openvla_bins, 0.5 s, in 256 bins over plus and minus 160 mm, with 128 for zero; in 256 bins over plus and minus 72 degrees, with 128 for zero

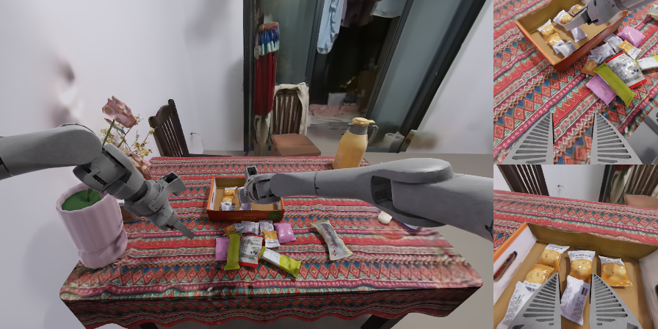R -6 139 902, -19 21 96, 96 -14 22, 56. L -206 211 654, 22 61 76, 76 37 -53, 70. Base. Camera 677, 0 -82 -57

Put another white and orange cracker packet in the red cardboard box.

125 98 92 124 122 121 119 128 128 128 128 128 128 152 128 128 128
